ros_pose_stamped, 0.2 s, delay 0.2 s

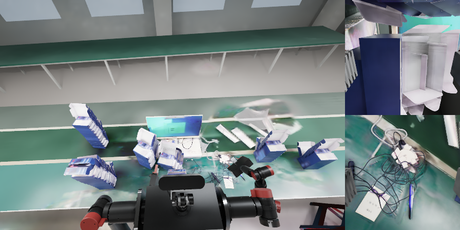R 316 -411 325, 59 -1 -81, 46 -81 35, 70. L 352 172 168, 99 -15 -2, 2 -1 100, 69. Camera -94 25 1356, 66 0 -75, -3 -100 -3
right_pose: {position: {x: 0.3156, y: -0.4107, z: 0.3251}, orientation: {x: 0.907, y: 0.287, z: 0.292, w: 0.101}}
right_gripper: {position: 0.0700}
left_pose: {position: {x: 0.3521, y: 0.1720, z: 0.1676}, orientation: {x: 0.544, y: 0.465, z: 0.455, w: 0.531}}
left_gripper: {position: 0.0694}

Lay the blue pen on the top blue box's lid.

right_pose: {position: {x: 0.3157, y: -0.4107, z: 0.3251}, orientation: {x: 0.907, y: 0.287, z: 0.292, w: 0.100}}
left_pose: {position: {x: 0.3435, y: 0.1736, z: 0.1902}, orientation: {x: 0.538, y: 0.458, z: 0.462, w: 0.536}}
left_gripper: {position: 0.0696}
